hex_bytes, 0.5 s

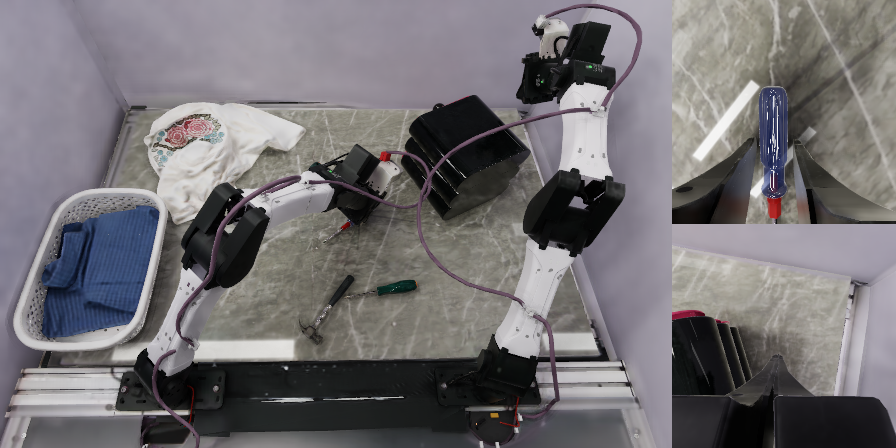R 435 644 728, -11 60 80, 98 -6 18, 0. L 78 842 521, 44 82 37, 65 0 -76, 31. Camera 860, 2 86 50, 100 -2 0

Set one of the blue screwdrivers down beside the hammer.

64775294285A746838FFF80A8007D77F7809800FFF
